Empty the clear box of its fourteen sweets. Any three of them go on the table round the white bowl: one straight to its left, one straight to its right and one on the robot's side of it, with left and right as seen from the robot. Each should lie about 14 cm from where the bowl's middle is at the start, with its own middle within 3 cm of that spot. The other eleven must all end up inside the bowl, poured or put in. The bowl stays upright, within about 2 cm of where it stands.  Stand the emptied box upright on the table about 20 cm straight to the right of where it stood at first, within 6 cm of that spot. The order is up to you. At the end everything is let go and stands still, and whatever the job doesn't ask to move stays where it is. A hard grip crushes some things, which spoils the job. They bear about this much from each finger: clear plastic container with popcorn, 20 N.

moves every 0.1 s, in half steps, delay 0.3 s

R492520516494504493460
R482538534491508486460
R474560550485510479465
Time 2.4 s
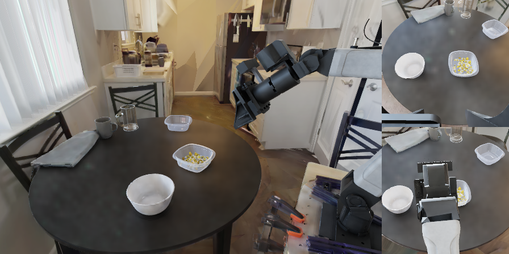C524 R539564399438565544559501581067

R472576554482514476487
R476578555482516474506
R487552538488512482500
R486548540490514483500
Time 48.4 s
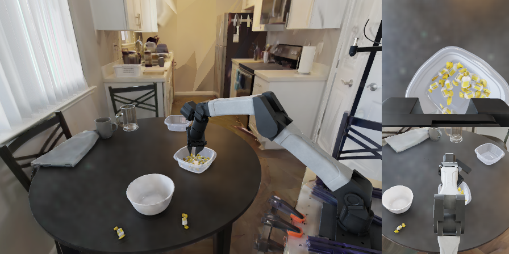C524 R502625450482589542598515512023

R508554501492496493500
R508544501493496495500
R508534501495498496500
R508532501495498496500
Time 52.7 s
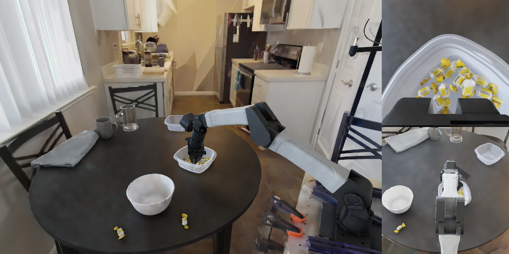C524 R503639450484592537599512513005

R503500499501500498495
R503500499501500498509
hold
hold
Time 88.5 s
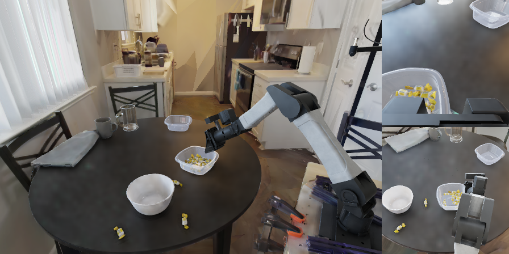C524 R519629464435562544560507579016

R454366465533484492500
R450366446533482487500
R434356433537478489500
R445374459531484497500
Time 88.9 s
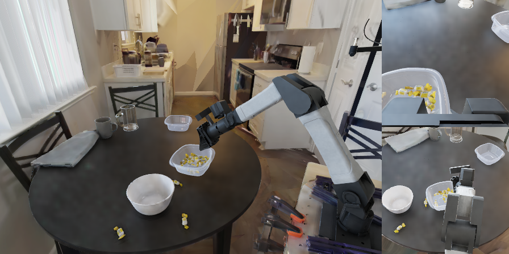C524 R512617452437566541549493587016

R447372466533486498500
R446370462533486494500
R436356455539482489500
R432354475538482502500
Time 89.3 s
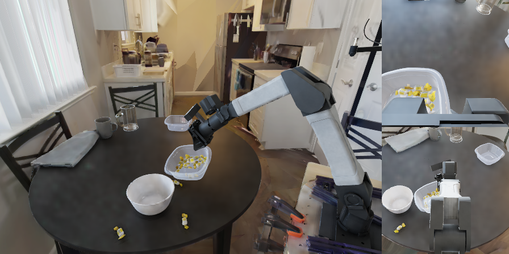C524 R505610439439570537538484591016

R429348474538480502500
R435358479536480497500
R432358482540478492500
R426370492546478492500
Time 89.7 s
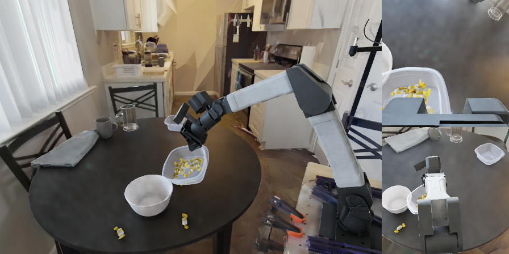C524 R500604430445575537525473593016

R433396501548482487500
R444426506546486482500
R449440504547486478500
R446438500549486480500
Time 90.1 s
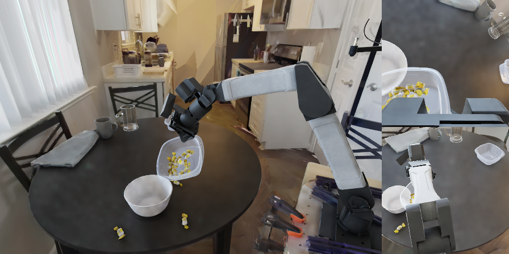C524 R490589423448574543508454589016

R444430495550486483500
R442424490551486486500
R445424487551486486500
R447426481552486484500
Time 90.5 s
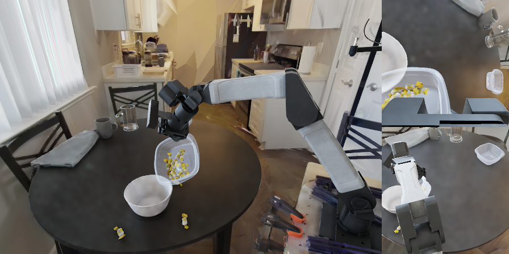C524 R484589421455573551493440580016

R451428476552486484500
R451430472552486484500
R452432468551488486500
R452432464551488486500
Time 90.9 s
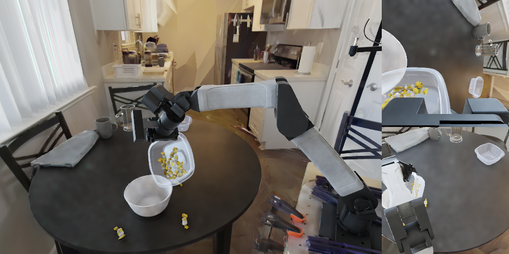C524 R476585415459566563475425562016

R453434460552488488500
R456438455552488488500
R461442452552488488500
R470454451549490485500
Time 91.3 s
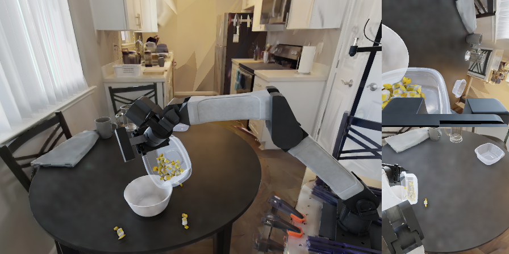C524 R468583407459555573462417541016

R481472456544494481500
R486482464540498481500
R489486472534500484500
R493486480529502488500
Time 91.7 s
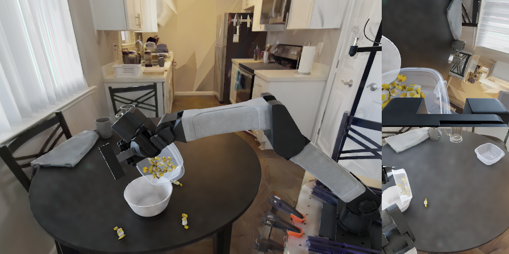C524 R462579398456540580456412519016

R494482483523502490500
R494482483520502493500
R494482483517502496500
R492486482516502498500
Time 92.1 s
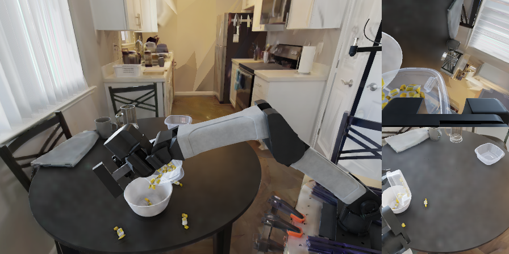C524 R461580395457534584450414509016

R490488481516500498500
R494490483514500497500
R496490488510500495500
R497488492505500498500
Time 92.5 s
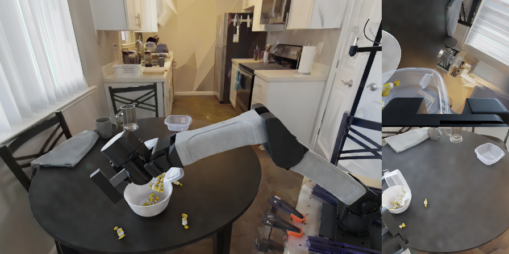C524 R460580392458528586448415502016

R495486496
R495486496
R495486496
R493486495
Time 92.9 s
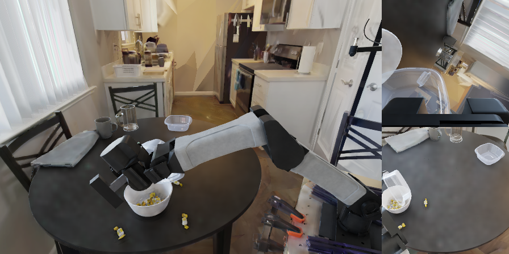C524 R460580392459527587446416501016

R493486495
R493484495
R496482499500500506500
R498484499
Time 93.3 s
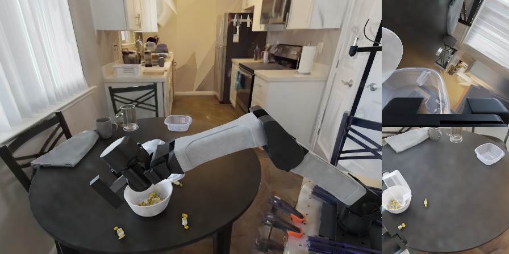C524 R460581391459527587445417500016

R499490502
R500494500
hold
hold
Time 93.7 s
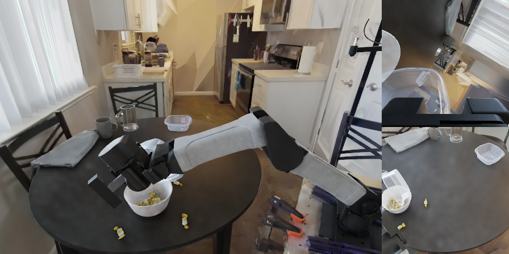C524 R459579391459526587446416500016

hold
R504478501494504509500
R507460503488506515500
R516436513479512531500
R522430521470514542500
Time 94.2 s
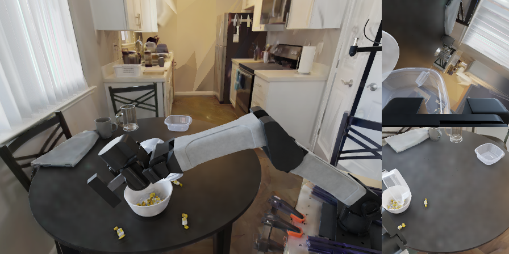C524 R460579391459527587445416500016

R531436536465516551500
R536446551463518554500
R544460567462518552500
R552448574463518554500
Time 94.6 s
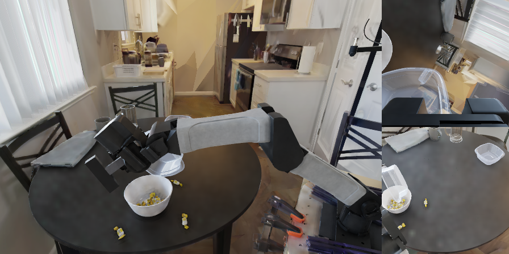C524 R463567392461530587456411511016

R543442556471512547500
R550446552472510543500
R551466555472508538500
R545486550472506532500
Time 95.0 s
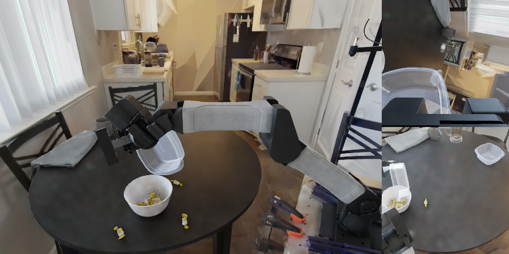C524 R470563404463536586479407530016

R549494560472506532500
R553496566472508532500
R556494565472506532500
R555492567473506535500
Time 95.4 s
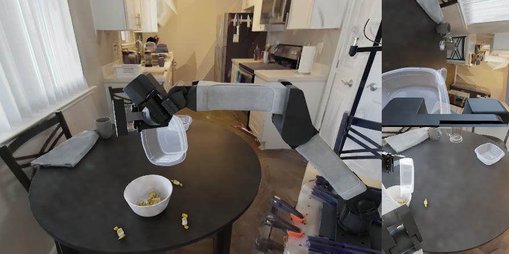C524 R476561412462539584493409540016

R556496565473506535500
R557500563474506533500
R541502542479502526500
R540506541480502524500
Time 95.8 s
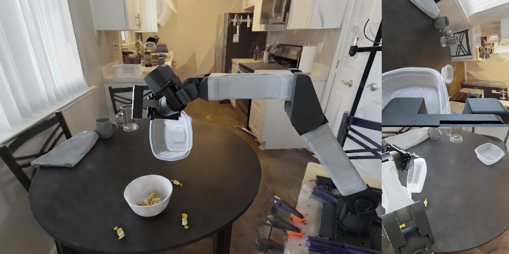C524 R485562424462544582508414550016

R542508547479502526500
R548510553478502528500
R546504546482504525500
R548504547482504525500
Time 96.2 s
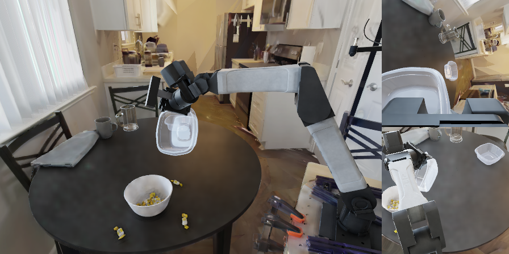C524 R492565435460547579521421558016

R545508544481502527500
R546514548480502529500
R541510538482502523500
R544512541482502523500
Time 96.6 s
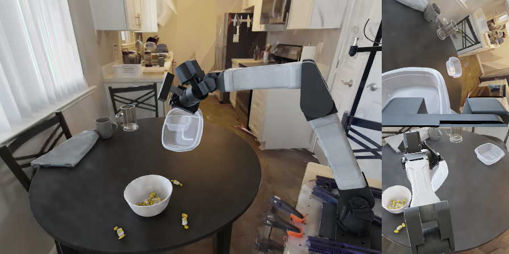C524 R498568444459549577530427562016

R542514540482502525500
R544516545480500529500
R540510535482502523500
R541514538482502523500
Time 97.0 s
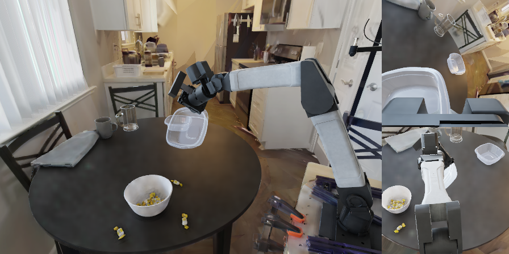C524 R505572453458551575539435566016

R538520539482502525500
R539532543480500529500
R536536534481500521500
R538548534477502519500
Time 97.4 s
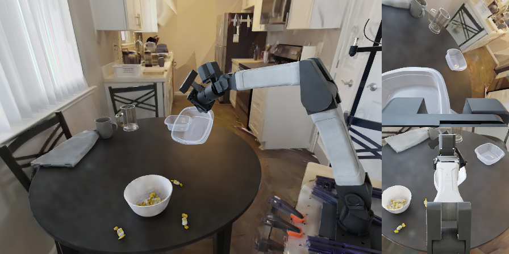C524 R511574462455551574548444568016

R532556538477502521500
R532568545474502522500
R528566537477500519500
R530562540477502519500
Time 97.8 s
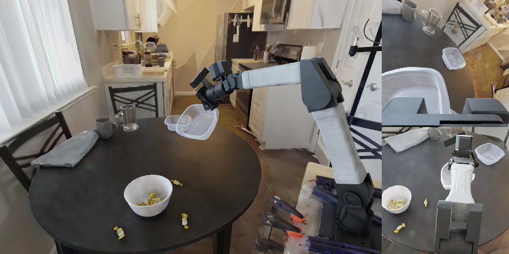C524 R519577472453550572557455569016

R526552543480502524500
R528554550478502528500
R524544542480502522500
R524542542480502524500
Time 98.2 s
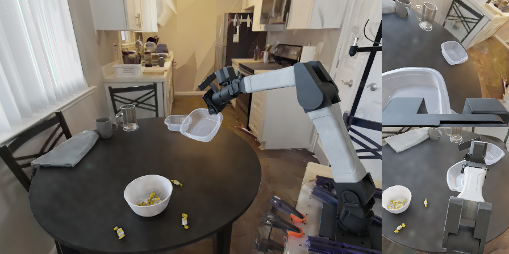C524 R525586479451553570562464570016

R521538545481502527500
R522546547480502529500
R523542539482504525500
R526548538482504525500
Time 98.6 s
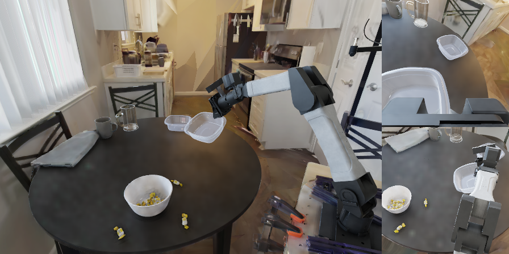C524 R531594488448554567568478570016

R522548541480504529500
R523552546479504531500
R521544534481504527500
R524550533483502521500
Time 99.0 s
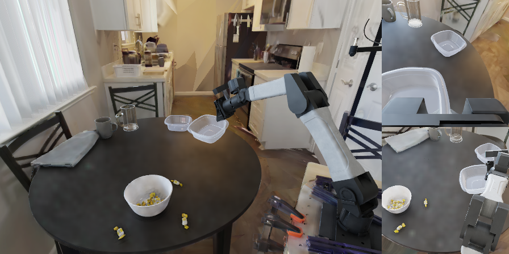C524 R536601495446554565572489569016

R518552535486500520500
R521558540488500519500
R519552527488500515500
R523560524489500511500
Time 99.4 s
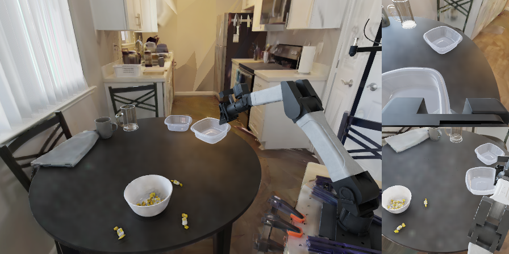C524 R540609503443553563575500567016

R517556522494498509500
R513554520495498507500
R514552519495498507500
R514538514496498505500
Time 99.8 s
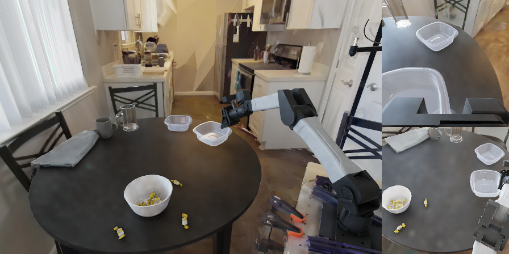C524 R544619508442553562575506565016

R513530510498498506500
R510524508498498506500
R508524507498498506500
R509526506
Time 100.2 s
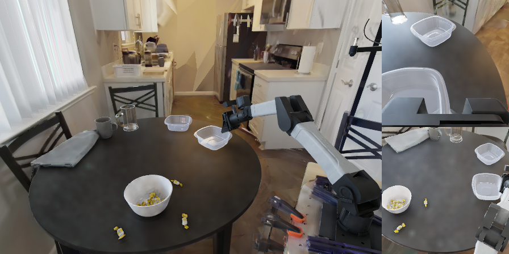C524 R546625510442554562576507565016

R509526504
R509524504
R509522506
R509520506
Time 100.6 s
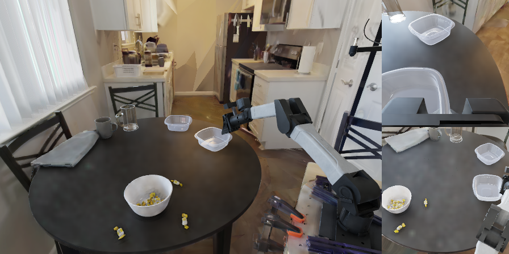C524 R546629511442553561576507565016

R507516503
R507514503
R508514501
R509514499
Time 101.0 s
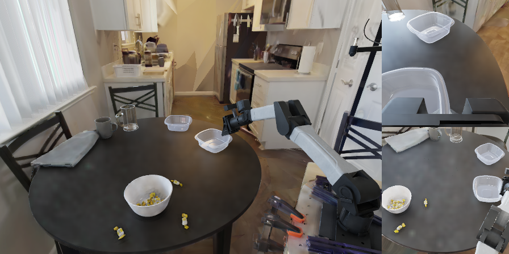C524 R546630512441553562575507565016

R509514499
R509516499
R509514499
R507512498
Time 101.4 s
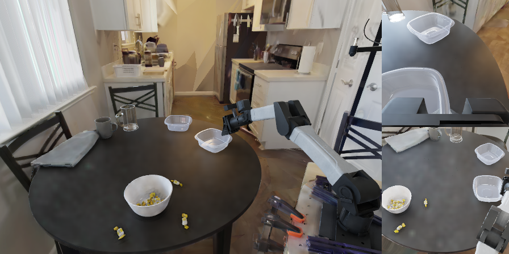C524 R546630512441552561575508566016

R505510498
R501510498
R501510498
R501508498
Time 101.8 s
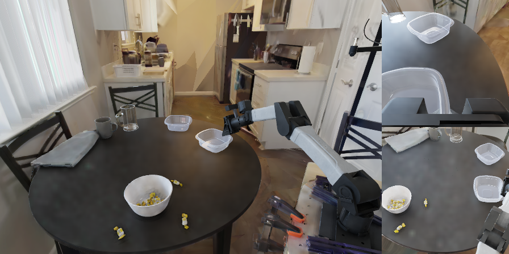C524 R547630512440552561575509566016

R501508498
R501508498
R501508498
R501508498
R501506498
R501506498
R501506498
R501506498
R501506498
R501506498
R501504498
R501504498
R499504497
R499504497500498500522
R501504498500498500522
R501500498500498500513
R497482501
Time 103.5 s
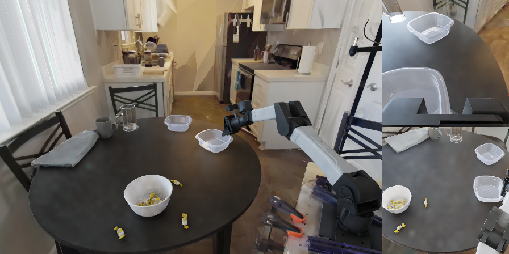C524 R547632512440553561575509566032

R499474504
R499474504
R499474504
R499456504506500502500
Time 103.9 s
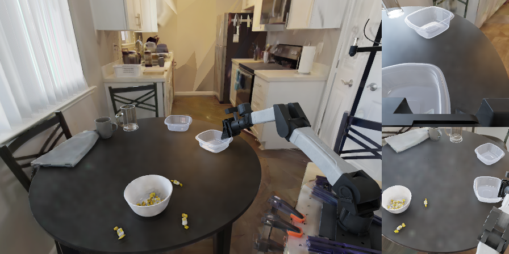C524 R547635512441554560575510566038

R499434504508500501500
R502400501510500502500
R503364503516500504500
R513336499517502505500
R523326492519504505500
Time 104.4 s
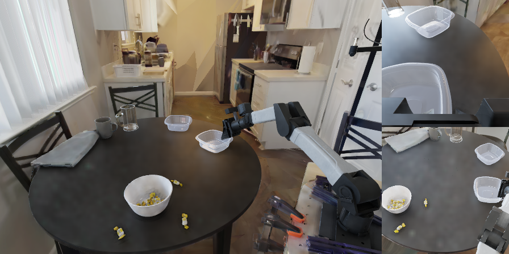C524 R548632510441554559575510566038

R521370495513504505500
R514422501509504504500
R506468502
R501494496
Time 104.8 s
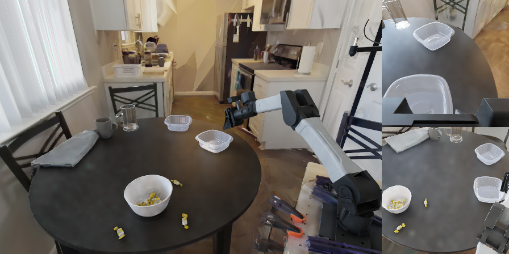C524 R550610509440549564575506566038

R499492497
R499492497
R500486500
R500486500
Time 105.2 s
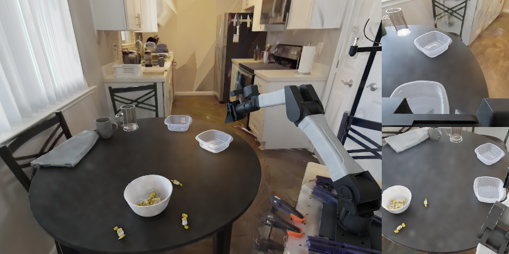C524 R551610509441549564576506565038

R499484502
R499482504
R499482504
R499484504
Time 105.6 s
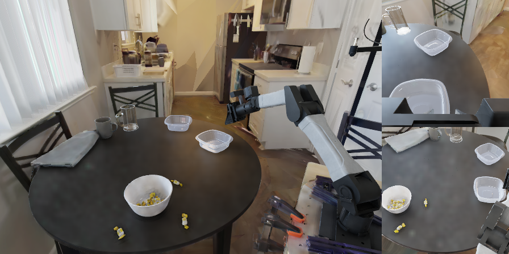C524 R551610509441549564576506565038

R499488502
R499492502
hold
hold
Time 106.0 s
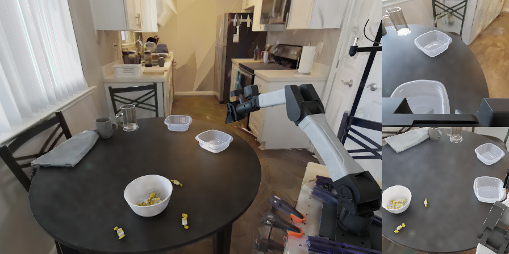C524 R551608509441548564576506565038

hold
hold
hold
hold
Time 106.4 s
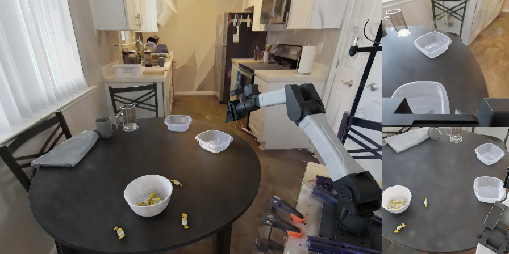C524 R551608509441548565576506565038

hold
hold
hold
hold
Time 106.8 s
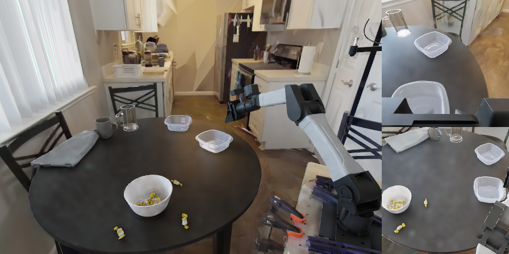C524 R551608509441548565576506565038

hold
hold
hold
